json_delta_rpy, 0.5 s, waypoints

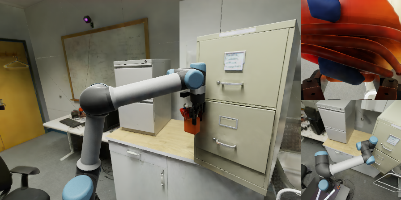R 504 -358 335, 3 0 -100, 97 -24 3, 53. Camera -253 -547 645, 82 52 -24, 53 -85 -5

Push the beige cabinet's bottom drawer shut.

{"arm": {"position": {"x": 10.1, "y": -1.7, "z": 2.0}, "rotation": {"roll": -0.2, "pitch": -0.2, "yaw": -0.1}, "grip": 0.15}}
